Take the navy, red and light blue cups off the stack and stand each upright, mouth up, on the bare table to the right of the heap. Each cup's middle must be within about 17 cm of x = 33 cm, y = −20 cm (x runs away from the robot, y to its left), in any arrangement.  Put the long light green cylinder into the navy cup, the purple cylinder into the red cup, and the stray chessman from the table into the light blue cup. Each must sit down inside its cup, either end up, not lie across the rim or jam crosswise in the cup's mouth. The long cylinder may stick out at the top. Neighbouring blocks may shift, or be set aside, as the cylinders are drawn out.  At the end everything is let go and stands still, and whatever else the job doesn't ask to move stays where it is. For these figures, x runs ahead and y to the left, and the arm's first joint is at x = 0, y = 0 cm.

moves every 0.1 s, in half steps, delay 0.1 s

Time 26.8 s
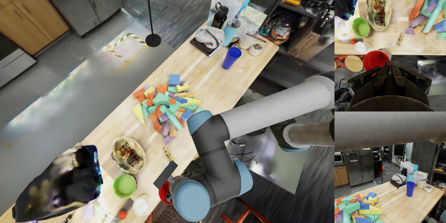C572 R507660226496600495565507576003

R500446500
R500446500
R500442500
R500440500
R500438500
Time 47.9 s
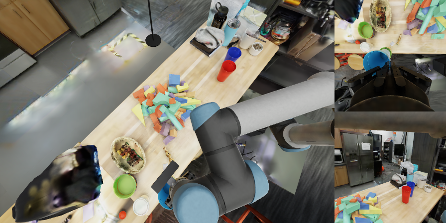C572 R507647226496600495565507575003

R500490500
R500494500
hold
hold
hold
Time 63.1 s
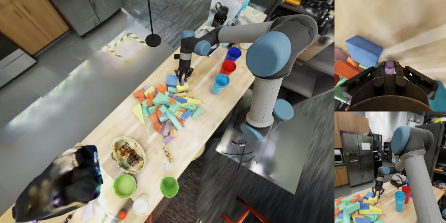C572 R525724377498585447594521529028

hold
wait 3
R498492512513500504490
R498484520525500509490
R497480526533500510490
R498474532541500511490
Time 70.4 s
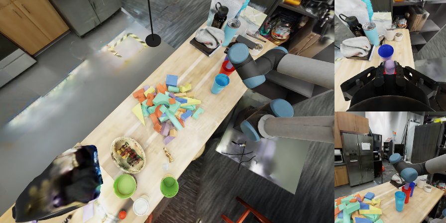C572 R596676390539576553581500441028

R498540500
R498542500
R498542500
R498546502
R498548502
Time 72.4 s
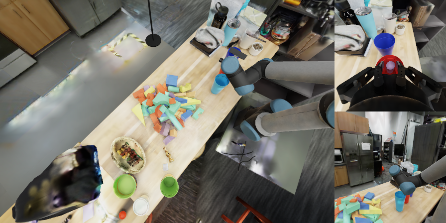C572 R596694390539575553581500441040

hold
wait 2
R498488498
R497476495
R497476495
R495466495500500500506
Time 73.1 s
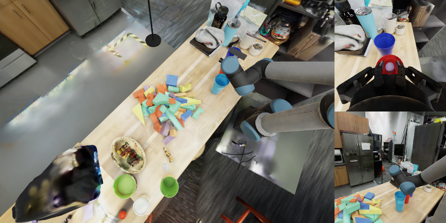C572 R596693389539576553581500441040

R493462493500500500506
R492456490500500500506
R490452488502500500505
R488450488
R490460490
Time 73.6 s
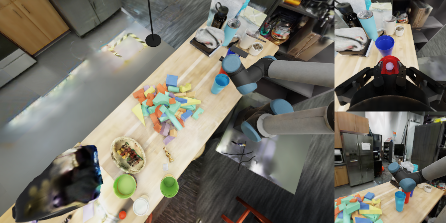C572 R595688388539575553581499441045

R493470493
R494482497
R496488499
R498492502
R498494502
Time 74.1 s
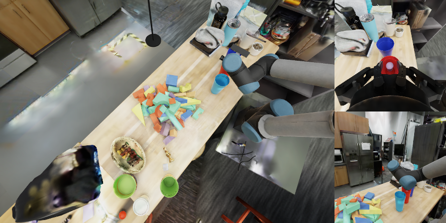C572 R594685387539575553581500441045

R500494502
R500496502
hold
hold
hold
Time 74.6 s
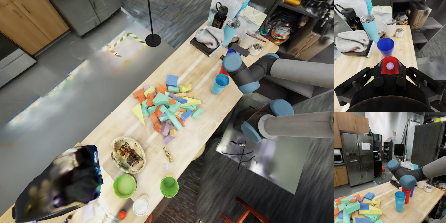C572 R594684387539575553581500441045

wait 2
R491502494498496502500
R460506483497488504500
R416510461494476509500
R364514429489462514500
R315520390484448520500
R278524344480436523500
R319520364482448519500
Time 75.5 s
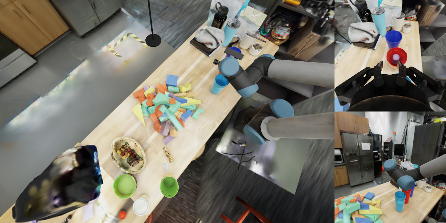C572 R576686378524580555590503456045

R310522324478440518500
R309522283474434520500
R350518319479446515500
R347518276475440514500
R357518241473436513500
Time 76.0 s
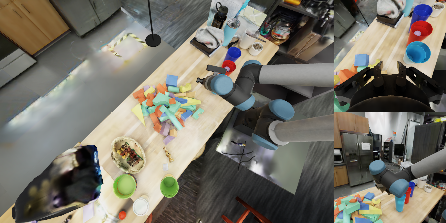C572 R548688351499587550598509485045

R392514286478448510500
R403514257474444510500
R423514247474444508500
R447512297479456504500
R459510296479458502500
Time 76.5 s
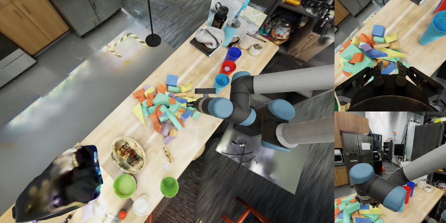C572 R533690319483591537598514510045

R474508317482462501500
R482508349486470501500
R491506391490478500500
R496506432494486501500
R498504463496494499500
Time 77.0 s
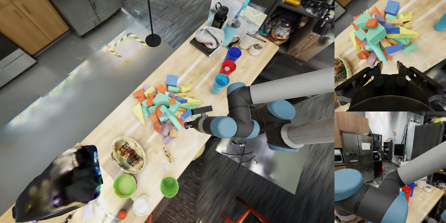C572 R529691293476594525595517527045

R499502482
R500502490
R499502494
R501502496
hold
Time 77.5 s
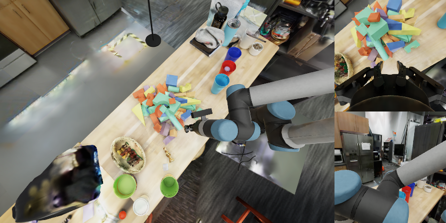C572 R529691291476594524594517528045

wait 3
R485506483498496500500
R450524438496488501500
R405554371490478500500
R371588300486468501500
R390580322488472500500
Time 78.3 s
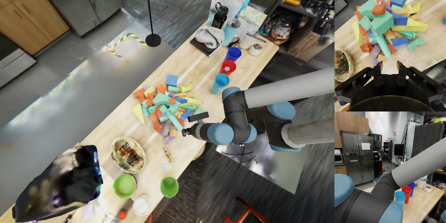C572 R522695282475595520593518533045

R390604285486468500500
R407614280486470500500
R432594325488476498500
R451582353490480498500
R470554405494488499500
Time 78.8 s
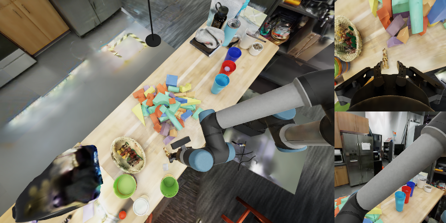C572 R507710252473596509587520545045

R484534442496492499500
R491518468
R495508485
R497504493
hold
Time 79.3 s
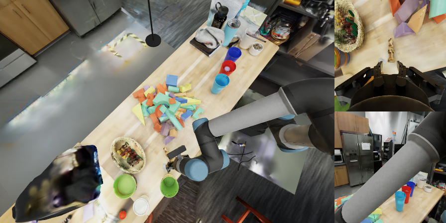C572 R505714245474596507585520548045

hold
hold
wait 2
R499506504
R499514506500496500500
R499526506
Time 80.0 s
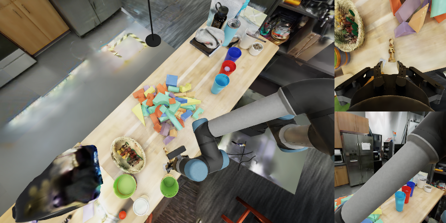C572 R505714245473596507585521548045

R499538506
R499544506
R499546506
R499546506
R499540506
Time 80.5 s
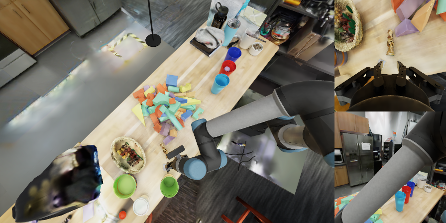C572 R504720245473596506584521550045

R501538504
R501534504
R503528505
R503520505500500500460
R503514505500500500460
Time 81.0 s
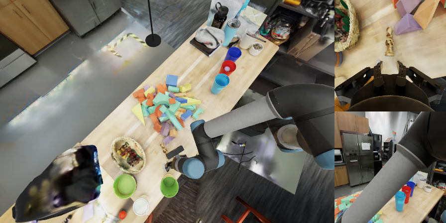C572 R504724245473596506584521550045

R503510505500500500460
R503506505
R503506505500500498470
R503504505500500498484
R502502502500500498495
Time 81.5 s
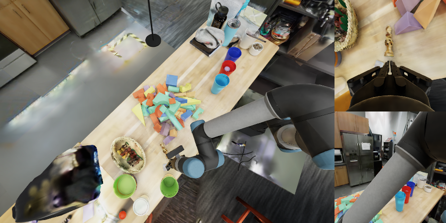C572 R504725245472596506584521550005

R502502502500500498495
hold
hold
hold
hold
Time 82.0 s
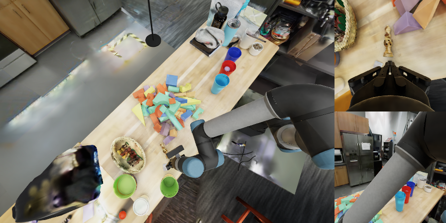C572 R504726246473596506584520550001

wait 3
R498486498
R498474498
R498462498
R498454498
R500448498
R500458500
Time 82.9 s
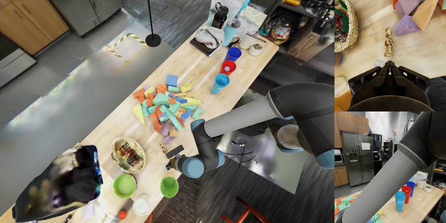C572 R504722246474596506584520550001

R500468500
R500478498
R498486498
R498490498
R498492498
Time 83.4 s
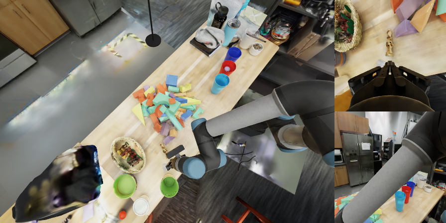C572 R504719246474596506584520550001

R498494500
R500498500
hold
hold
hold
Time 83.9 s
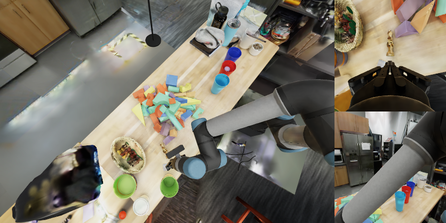C572 R504718246473596506584520550001

hold
R492502509507502495540
R485502518512502488540
R479502525517502483540
R476502530520502479540
R476502530520502477529
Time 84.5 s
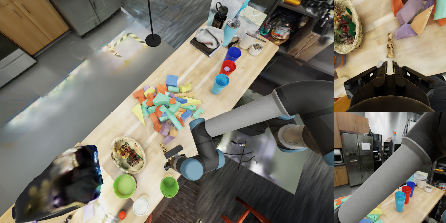C572 R502717247477597511585514550030

R476504530520500479515
R476504530520500481500
R484510523515500486500
R489516516510500490500
R494522511505500493500
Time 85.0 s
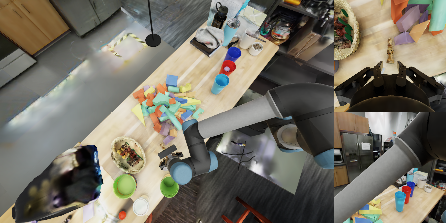C572 R499717251486597519586503551045

R497526508
R497526506
R499524506
R497522506
R497522504
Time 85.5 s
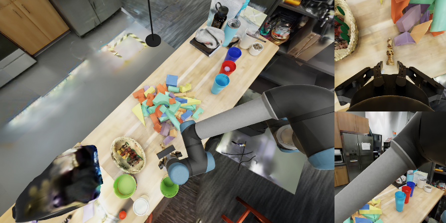C572 R499720251488597521586500551045

R499520504
R499520504
R501518504
R501518504
R501516504
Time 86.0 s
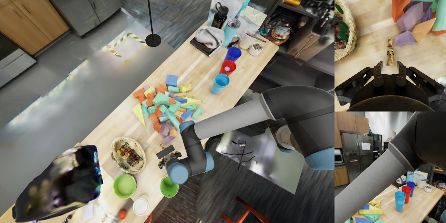C572 R499722251487597521586500551045

R501516504
R503516505
R503516505
R503516505
R503518505
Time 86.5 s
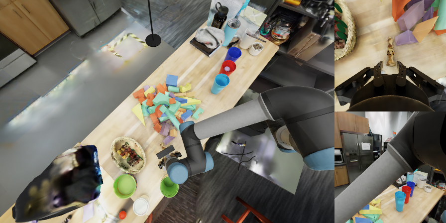C572 R498723251487597521586500551045

R503518505
R503518505
R503518505
R503516505
R501514504
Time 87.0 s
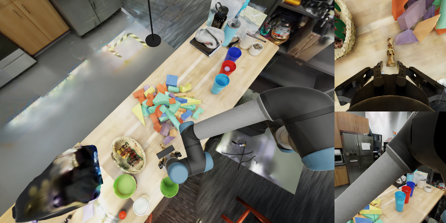C572 R499724251487597521586500551045

R501512504
R501512504
R501510504
R501508504
R501508504
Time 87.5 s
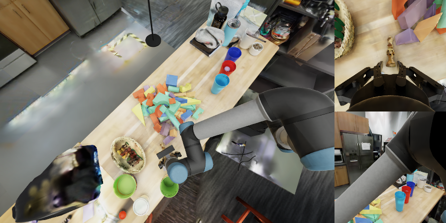C572 R499725251488597521586500551045

R501506504
R502504502
hold
hold
hold
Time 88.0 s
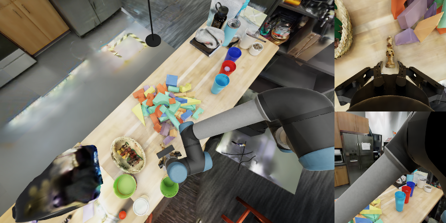C572 R499726252488597521586500551045

hold
R500498500500500500460
R500498500500500500460
R500498500500500500460
hold
R500498500500500500470
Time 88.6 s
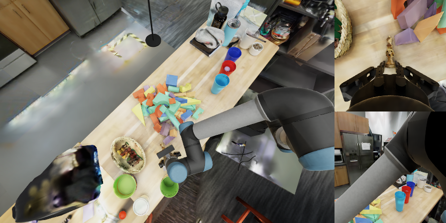C572 R499726252488597521586499551028

R500498500500500500472
R500498500500500500472
R500498500500500500472
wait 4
R498486500
R498474500
R498464500
R498456500
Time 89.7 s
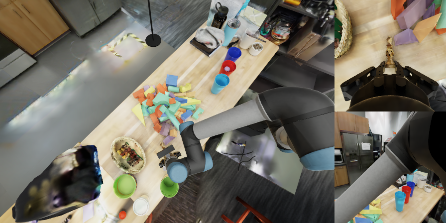C572 R499725252489597521586499551028

R498452500
R498462500
R498472500
R496482499
R496490499
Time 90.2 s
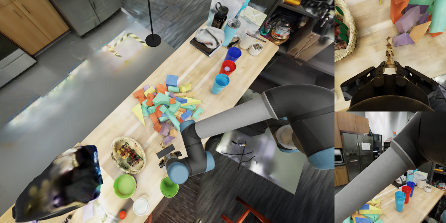C572 R499719252489597521586499551028

R496494499
hold
hold
hold
hold
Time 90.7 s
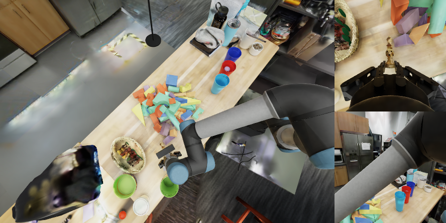C572 R498718252488597521586500551028

R500504500
R500504500
R500504500
R502504500
R502504500
R503496507
R507470528501500494490
R514432557502500490490
R526384594503502482490
R543340625502502478490
R565304650503502472490
R558338620500500478490
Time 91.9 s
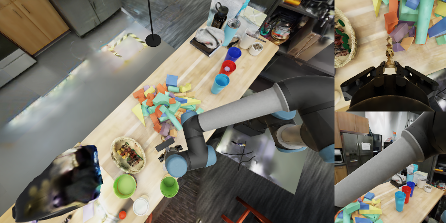C572 R502704264496597522586492550028

R577326626500500476490
R597322627498500475490
R617314629497500473490
R598352601496500479490
R604360590495502481490
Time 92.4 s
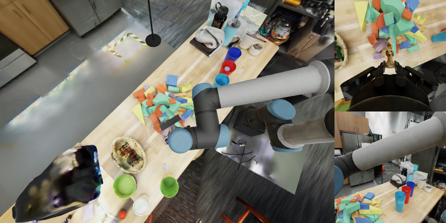C572 R513681282508597522585482550028

R597380572495502483490
R581402557496502487490
R558430539497500491490
R537456523
R521474510
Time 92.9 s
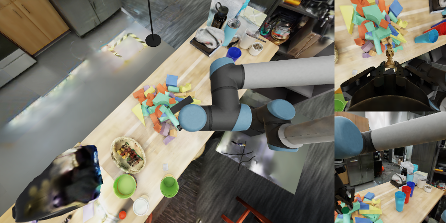C572 R527664293517597520583475550028

R511484504
R506490501
R504492501
R502494500
R502496500
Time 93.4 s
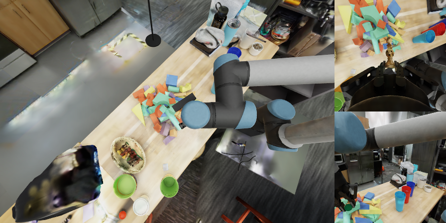C572 R528663294517596520583475550028

hold
hold
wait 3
R501504508499500496490
R508512536496502489490
R521522577490502476490
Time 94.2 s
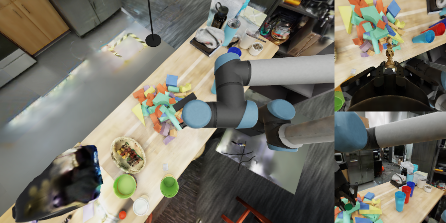C572 R528662294517597520583475550028

R539532623482504462490
R564540666471506448490
R590542699456508439490
R618540716441510435490
R600528668450510450490
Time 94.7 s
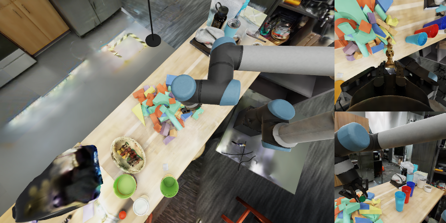C572 R535667313537593509578464552028

R618520667437512452490
R634510660426516458490
R656502662411522464490
R669490656399528472490
R670478640395532483490
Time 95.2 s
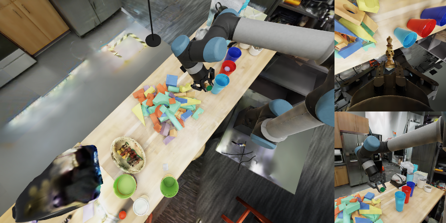C572 R554669340558577475572464559028

R659470620397536494490
R641464596408536502490
R615466573424532507490
R584472552444526508490
R553482532462516507490
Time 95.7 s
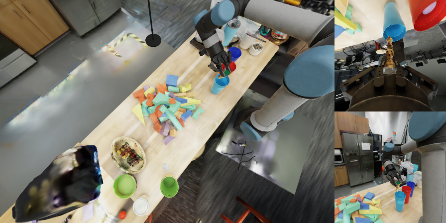C572 R577665357553552433581491558028

R531490520479510504490
R514496511487504502490
R507500505494502501490
hold
hold
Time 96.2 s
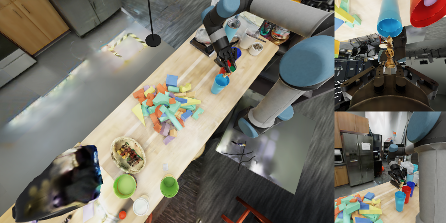C572 R582663360548544424584500554028

hold
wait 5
R500510500
R500522502
R499534504
R500532502
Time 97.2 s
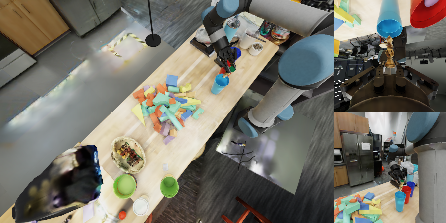C572 R582665361548544424585500553028

R500536502
R500540500
R500544500
R500548498
R500550498
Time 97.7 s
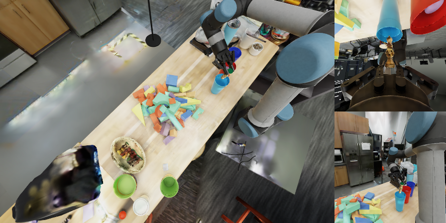C572 R582671361548544424585500553028

R502550498
R502552498
R502544498
R500544498
R500544498
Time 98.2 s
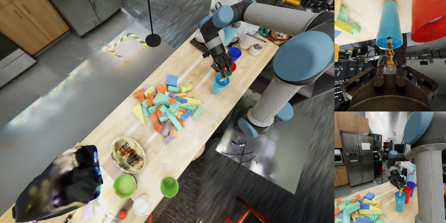C572 R582678361548544424585500553028

R500546498
R502550498
R502550498
R502552498
R502552498
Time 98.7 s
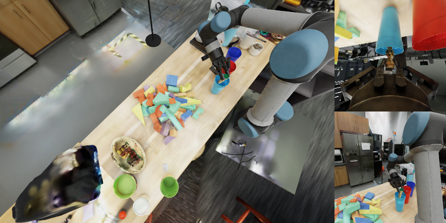C572 R582684361548544424585500553028

R500544498
R500540498
R500536498
R502526498500500500514
R502518498500500500508
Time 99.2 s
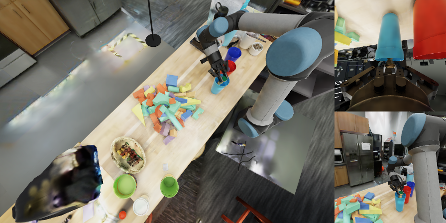C572 R582690361548544424585500553028

R502512498500500500508
R502506498500500500508
R502504498
hold
hold
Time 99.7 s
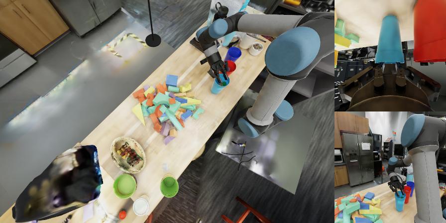C572 R582692361548544424585500553036

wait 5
R497488504
R495476505
R495476505
R494468509500500500513
R492462511500500500513
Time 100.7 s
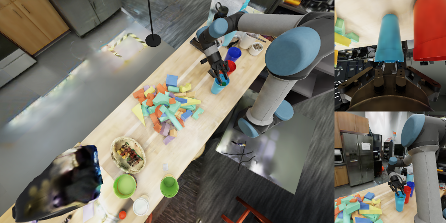C572 R582690361548543424585500553036

R489458514502500500513
R489454516502500500512
R487452518
R489460514
R492470509
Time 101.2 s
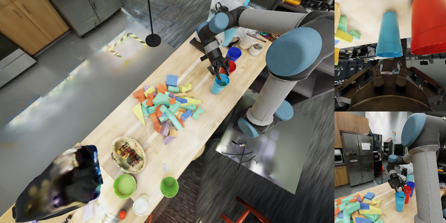C572 R581684364548543424585500553048

R495480505
R495488503
R496492501
R496494501
R496496499
